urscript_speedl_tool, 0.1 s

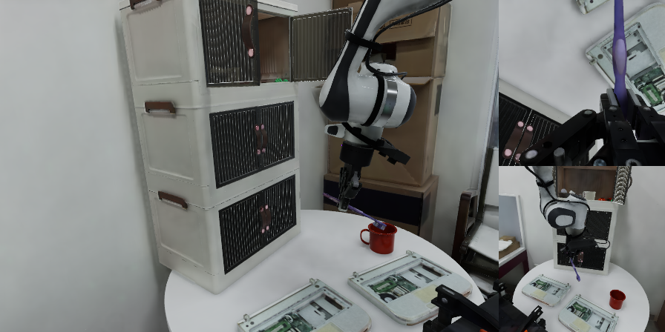R 219 312 718, -22 97 5, -9 3 -100, 13. Camera 580, -2 26 97, 100 6 0

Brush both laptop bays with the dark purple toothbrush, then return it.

speedl(in_tool([0.099, -0.060, 0.023, 0.00, -0.13, 0.07]), a=5)
rq_move(254)
